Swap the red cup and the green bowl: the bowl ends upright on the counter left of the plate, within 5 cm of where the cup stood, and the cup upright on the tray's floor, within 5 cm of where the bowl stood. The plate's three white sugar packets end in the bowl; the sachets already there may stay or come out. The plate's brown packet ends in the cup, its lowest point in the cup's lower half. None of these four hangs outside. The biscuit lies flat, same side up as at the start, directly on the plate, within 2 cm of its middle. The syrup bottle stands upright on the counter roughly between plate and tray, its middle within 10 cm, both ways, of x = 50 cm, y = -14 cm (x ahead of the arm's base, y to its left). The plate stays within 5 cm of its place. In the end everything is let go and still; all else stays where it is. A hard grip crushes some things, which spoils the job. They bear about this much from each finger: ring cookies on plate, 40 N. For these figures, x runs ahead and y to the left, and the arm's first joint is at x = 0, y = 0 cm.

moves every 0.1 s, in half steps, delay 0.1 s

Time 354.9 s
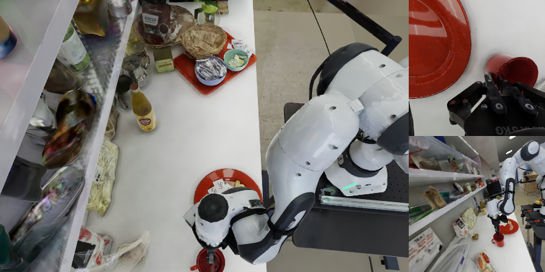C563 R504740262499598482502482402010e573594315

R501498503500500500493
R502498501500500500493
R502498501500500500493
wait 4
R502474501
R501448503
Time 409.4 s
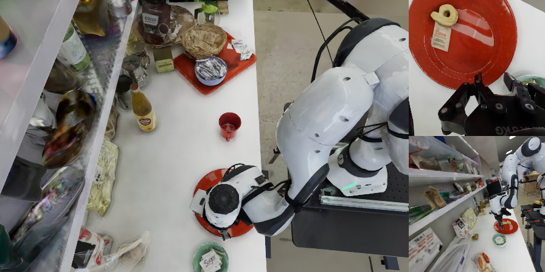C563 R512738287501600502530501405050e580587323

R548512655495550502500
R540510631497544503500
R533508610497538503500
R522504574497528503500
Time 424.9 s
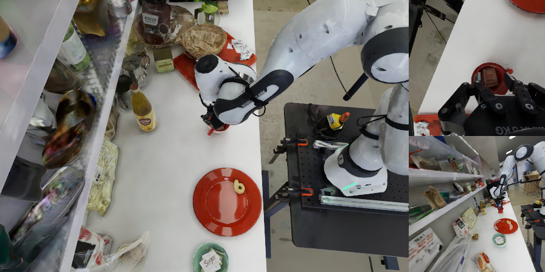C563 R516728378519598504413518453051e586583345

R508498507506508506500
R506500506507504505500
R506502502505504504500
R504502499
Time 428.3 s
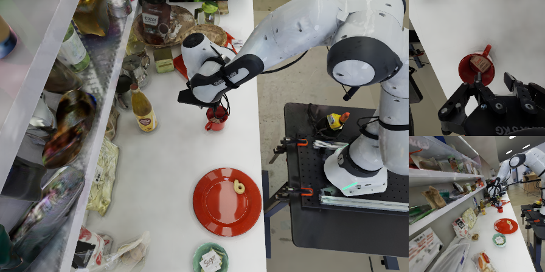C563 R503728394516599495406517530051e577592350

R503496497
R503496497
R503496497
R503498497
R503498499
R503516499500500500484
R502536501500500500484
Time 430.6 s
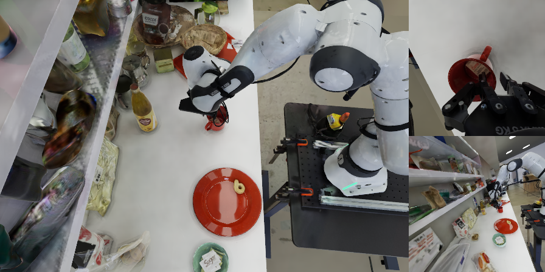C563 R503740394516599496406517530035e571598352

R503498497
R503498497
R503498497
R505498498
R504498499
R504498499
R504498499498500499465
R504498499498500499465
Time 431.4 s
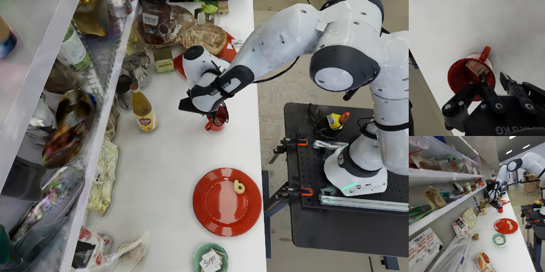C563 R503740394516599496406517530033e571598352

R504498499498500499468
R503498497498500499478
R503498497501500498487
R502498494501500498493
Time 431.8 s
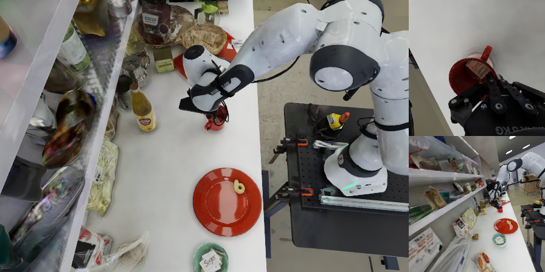C563 R503740395516599495406517530007e571598352

R502498494501500498493
R502498494501500498493
R501498496
R501498496
hold
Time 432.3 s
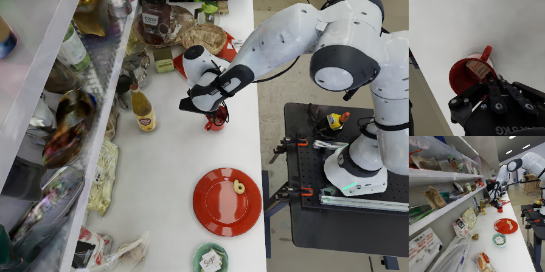C563 R503740394516599495406517530007e571598352

hold
R501472503
R502448505
R514430520502488501493
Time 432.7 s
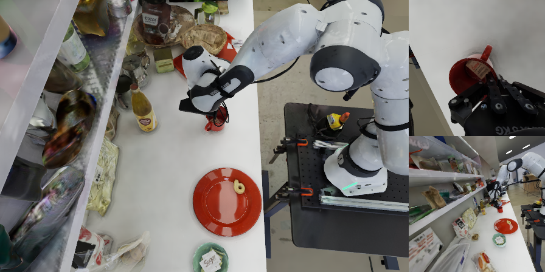C563 R503740393517598495406518529007e571598352

R526422535502472501493
R555440560502442501493
R577462581502418501493
R593482595502404501493
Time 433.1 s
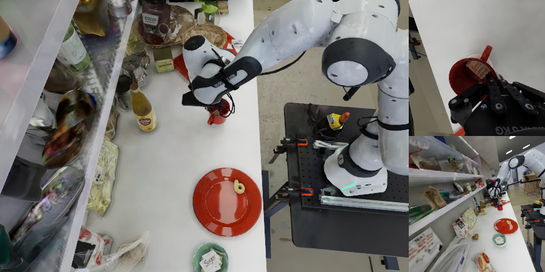C563 R506731397517598497402518513007e576593352

R595492602502396501493
R591496603501394503493
R586496599501392504493
R583494596502390505493
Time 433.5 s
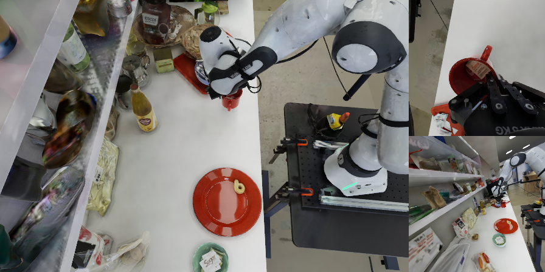C563 R518730410518598504406519471007e582590355

R581492593502390507493
R582490591502388507493
R580488590502388505493
R575488593502388505493
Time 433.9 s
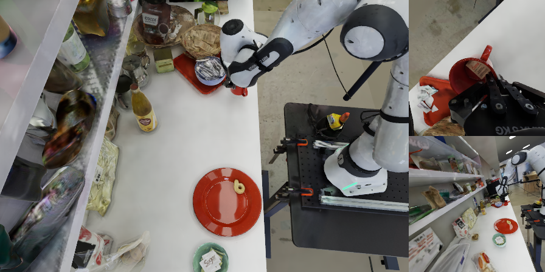C563 R533730426512598512440517422007e589587361

R569488593502388505493
R547488600502402505493
R527490608502414505493
R492490616504442506493
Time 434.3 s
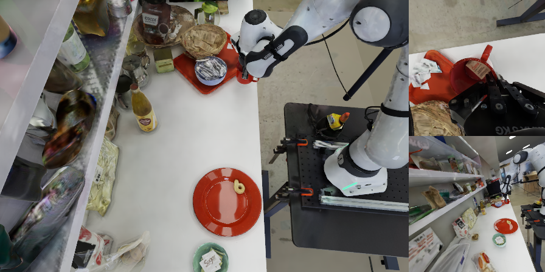C563 R543730438505599515481515403007e596586367

R460494628504466506493
R436504630504482506493
R424516628501490503493
R433538603501494503493
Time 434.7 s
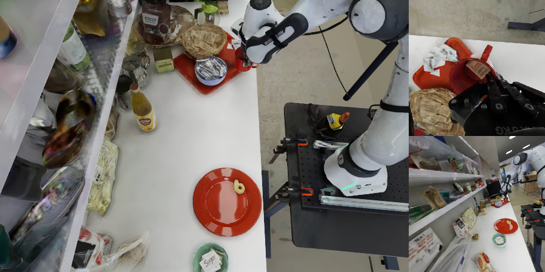C563 R543727455500599517504517401007e598589374

R445558582
R463568555
R476566538
R481554529
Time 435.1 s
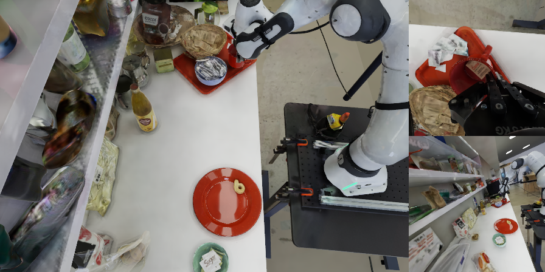C563 R538733463501599517505516401007e594597380

R484540528
R484524528502498507493
R484514528504498508493
R484508528504498508493
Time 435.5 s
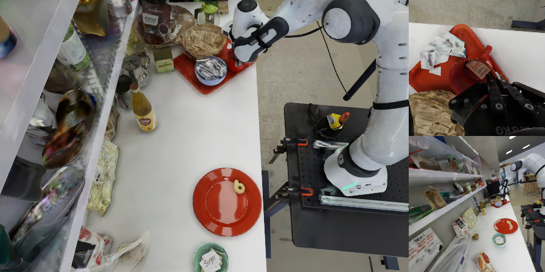C563 R537738463502599515505515401007e592601383

R484506526504498508493
R485506524504498508493
R485506524504498508493
R487508519502498505493
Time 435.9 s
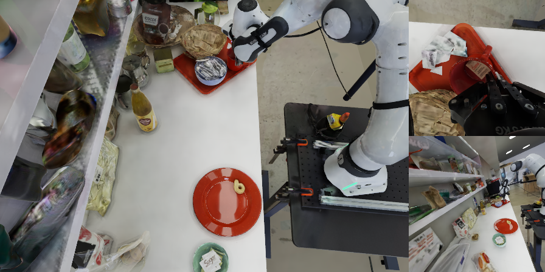C563 R537738465501599516505516401007e592601383

R491508514
R494504506
R495502502
hold
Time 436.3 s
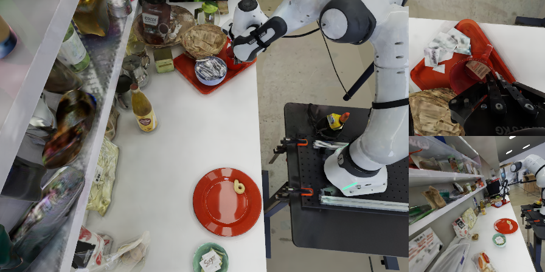C563 R536739467499599517506517402007e592603385

hold
hold
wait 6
R503498497500500500540
R503496497500500500540
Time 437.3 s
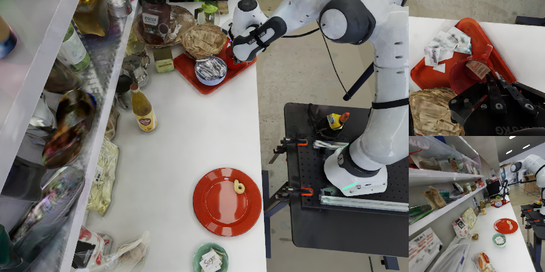C563 R535739467498599517506517402008e592603385

R503472497500500500540
R503448497500500500540
R503424486500502500535
R504408472498502499527
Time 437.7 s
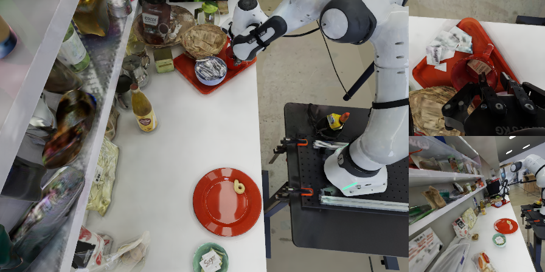C563 R534737468498598518505518402040e592602384

R508422424494510498518
R513442381492516497509
R515464335492524497500
R515480304492530497500
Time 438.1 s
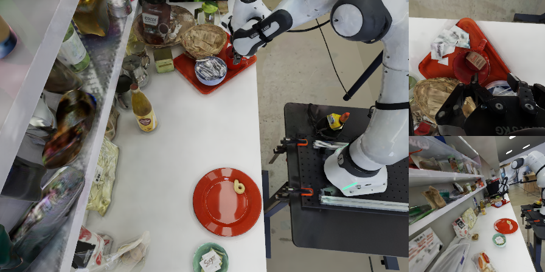C563 R533728464497598517503517402062e594596379

R518486292494532500500
R522490291496534501500
R526494297496534501500
R527496301497534501500
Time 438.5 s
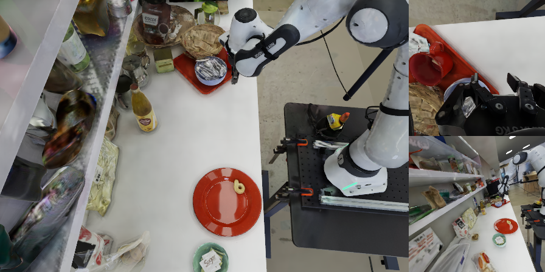C563 R531729432499599512489511401062e594587367

R525500305497534501500
R525504307497534501500
R523506311497534501500
R521508312497534501500
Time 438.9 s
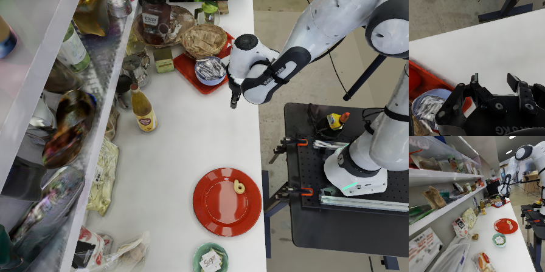C563 R531731406501600508476508403062e595582357

R518508313497534503500
R516508312497534503500
R515510312497536503500
R514510314497536503500
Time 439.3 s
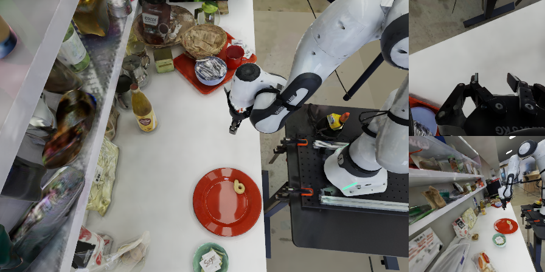C563 R531735374501600505460505408062e594579347

R512512313497536503500
R511512315497536503500
R510512323495534502500
R508514331495534502500
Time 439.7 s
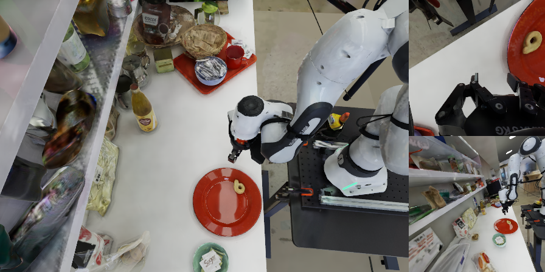C563 R531738348501600503448503414062e593579340

R507516356495530502500
R507518379497526501500
R507518415498520499500
R506516441498518499500
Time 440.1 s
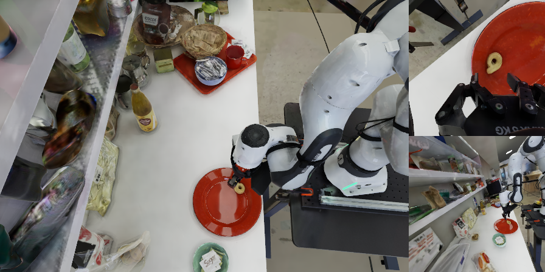C563 R531740322499600500437500422062e591579331

R503510469500514500500
R500508487500510500500
R499506496500508500500
R500504500501506498500
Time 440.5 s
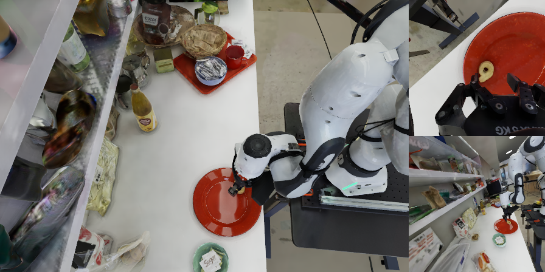C563 R532741317499600500434499425062e589580329

R500504500
R500504500
R500504500
hold
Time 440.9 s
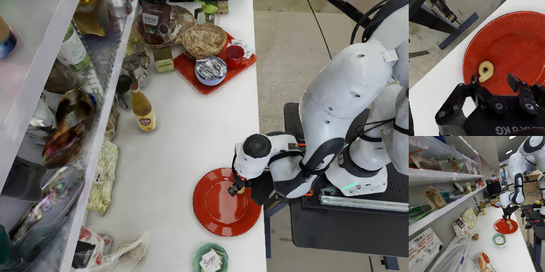C563 R531741316499600500433499426062e589580329

hold
hold
hold
hold
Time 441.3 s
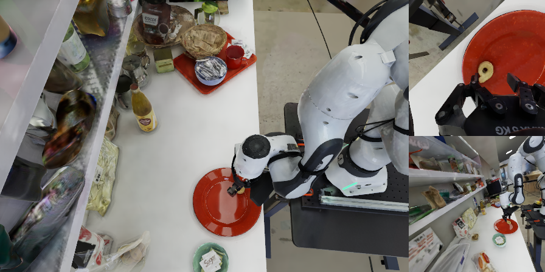C563 R531742316499600500432499427062e588580328

hold
R501516504500496500500
R498532510500492500500
R497540509500492500500
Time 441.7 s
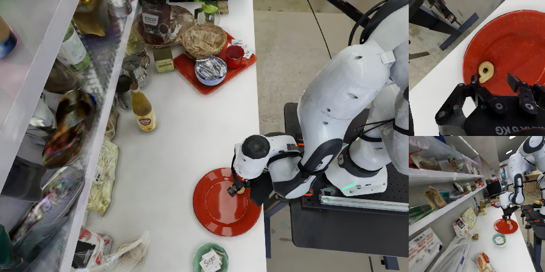C563 R532742317500600500432500427062e588581328

R495544507499492502500
R492540504499492504500
R491536501501492504500
R491524501501492504500
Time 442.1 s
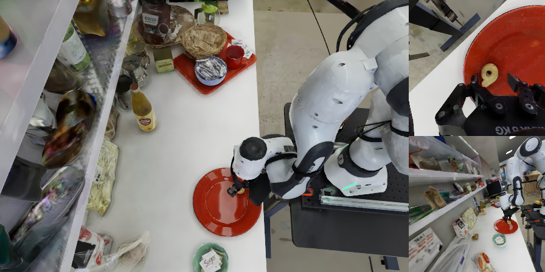C563 R532747318502600500432501427062e583584328

R492514499501494504500
R492506499498494506500
R492502499498494506500
R493500502498494506500
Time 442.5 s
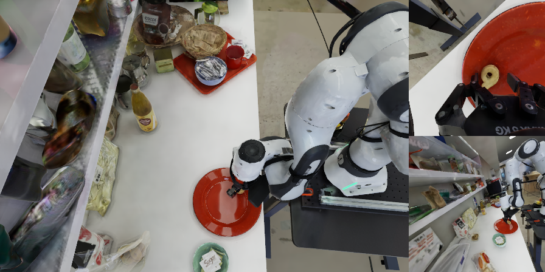C563 R532750317502600501433502426062e581586327

R495500502498494506500
R497502503499496504500
hold
R503502503
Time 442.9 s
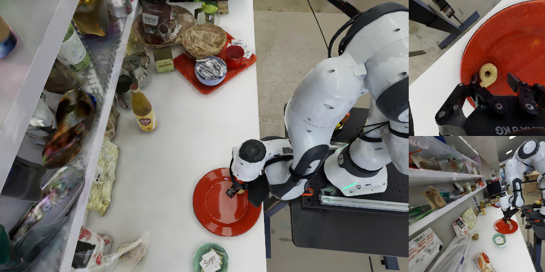C563 R531750317500600500434500425062e580586327

hold
R504498499
R505498498
R505498498
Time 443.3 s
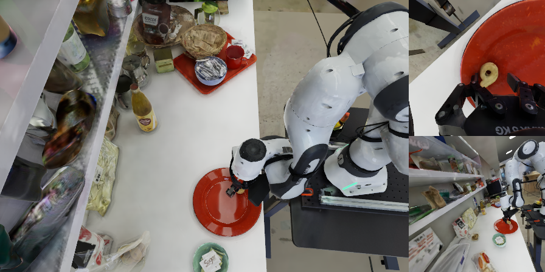C563 R530750318499600500434499425062e580586328

R499500491
R493504485
R487508478
R480514474
R471514468
R465516462
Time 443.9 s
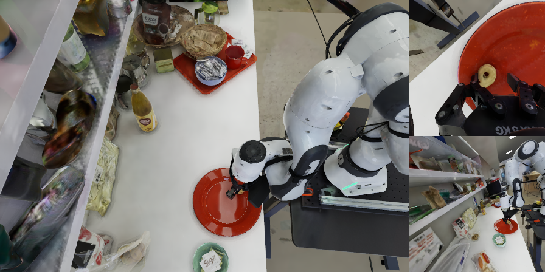C563 R530750316499600500435499424062e580586328

R459514455
R456510452
R454508450
R454506450501506496500
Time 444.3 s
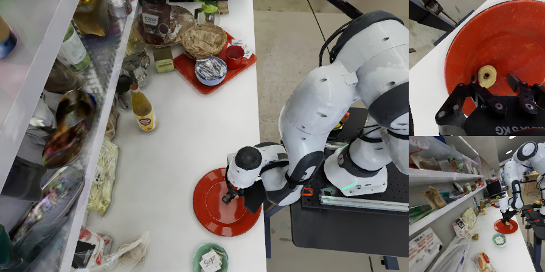C563 R526752312498600499436498423062e577588325

R457504453501506496500
R462504457501506496500
R474504467501508496500
R483504477502508494500
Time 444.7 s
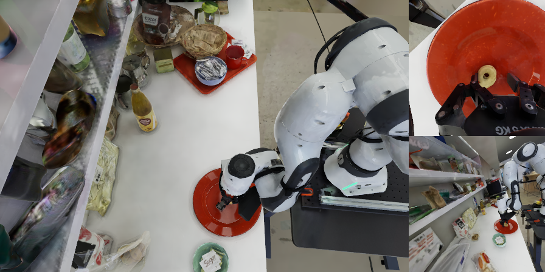C563 R521752306497600499437498422062e576590323

R489504483502508494500
R491502488501508496500
R493500489501508496500
R493500489501508496500
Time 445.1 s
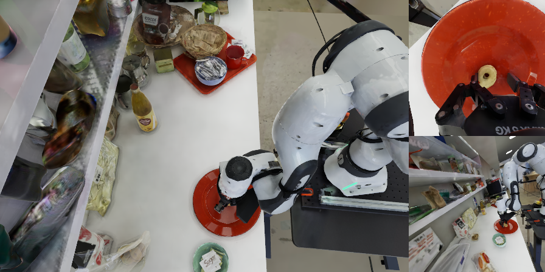C563 R520752305498600499437498423062e575591322

R493500489501506496500
R494500494
hold
R501502504
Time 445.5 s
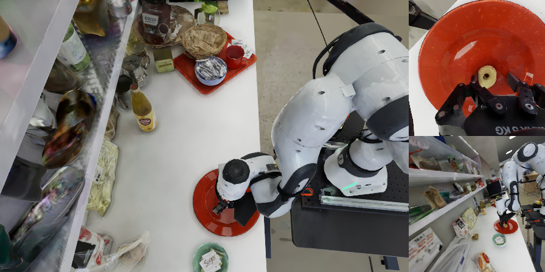C563 R519752303500600500435499424062e575591321

R502502507
R502500505
hold
hold
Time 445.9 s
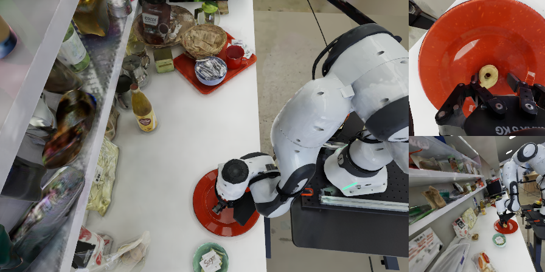C563 R519752304500600500434500425062e575591321

hold
R504494501500498500510
R505488504500498500510
R504460506500498500507
